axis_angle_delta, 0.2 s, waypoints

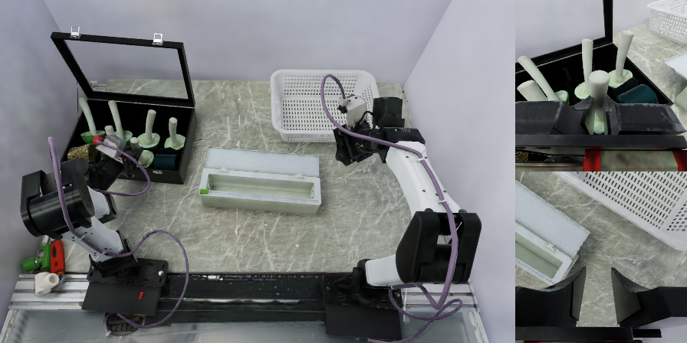R 338 -241 162, 52 37 -77, 57 -82 0, 41. L 321 338 120, 93 -38 -4, -38 -92 -9, 11. Camera -191 -28 939, 50 2 -87, 8 -100 2

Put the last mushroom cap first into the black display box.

right position: 0.0 0.0 0.0; rotation: -0.97 0.12 -0.19 0.2; gripper: 4.2
left position: -0.3 0.2 -0.3; rotation: 0.58 -0.76 0.31 1.6; gripper: 0.0
